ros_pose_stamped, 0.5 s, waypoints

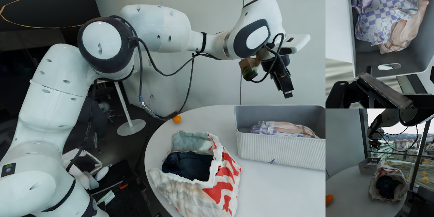R 822 -151 319, 38 -15 -91, 75 64 20, 88. Camera 205 -387 557, 36 84 -40, 86 -46 -20
pose: {position: {x: 0.8224, y: -0.1506, z: 0.3194}, orientation: {x: 0.426, y: 0.880, z: 0.013, w: 0.208}}
gripper: {position: 0.0880}

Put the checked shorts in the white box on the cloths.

pose: {position: {x: 0.8129, y: -0.1472, z: 0.3317}, orientation: {x: 0.426, y: 0.880, z: 0.025, w: 0.207}}
